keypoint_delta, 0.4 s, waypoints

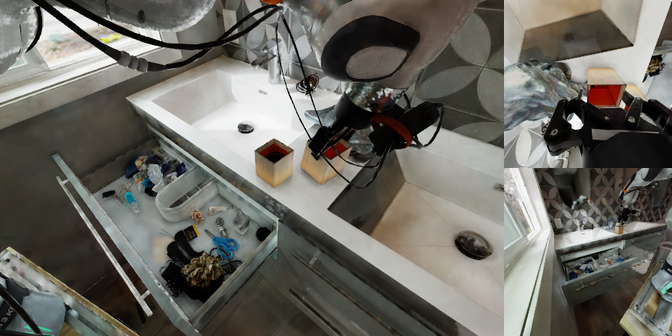R 152 373 424, -18 95 27, -82 1 -57, 88. Camera 448, -4 71 71, 100 6 0

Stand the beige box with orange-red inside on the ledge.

R497496498497500499504500504
